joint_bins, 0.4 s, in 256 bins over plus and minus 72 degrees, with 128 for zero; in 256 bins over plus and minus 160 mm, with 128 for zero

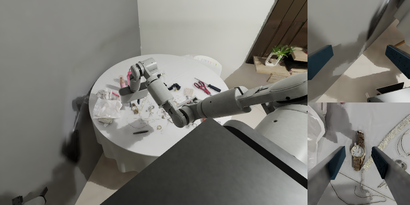R joints -53 93 95 -72 -9 91 9, 596 -324 53, 30 -7 -95, -24 -97 0, 46. L joints -80 -92 115 -98 19 45 -18, 502 304 -61, 70 -15 -69, -20 -98 1, 94. Torso joints 238. Base. Head -38 47. Camera 47 -38 719, 53 -43 -73, -63 -78 0

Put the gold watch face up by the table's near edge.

124 128 128 134 128 119 128 125 128 128 128 128 128 128 128 255 128 128 128 128 128 128
